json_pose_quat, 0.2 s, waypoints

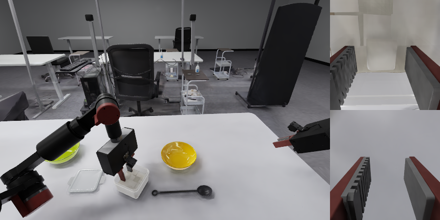R 521 -401 164, 54 37 -76, 57 -82 0, 26. L 488 149 43, -4 -8 -100, -92 40 1, 36. Base. Camera 100 2 541, 86 0 -50, 0 -100 0
{"right": {"position": [0.521, -0.401, 0.164], "rotation": [0.103, -0.894, -0.282, -0.333], "gripper": 0.026}, "left": {"position": [0.488, 0.149, 0.043], "rotation": [0.040, 0.548, -0.835, 0.023], "gripper": 0.036}, "base": [0.000, 0.000, 0.000]}

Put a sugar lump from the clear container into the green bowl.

{"right": {"position": [0.521, -0.401, 0.165], "rotation": [0.103, -0.893, -0.282, -0.334], "gripper": 0.025}, "left": {"position": [0.489, 0.149, 0.041], "rotation": [0.039, 0.548, -0.835, 0.023]}}
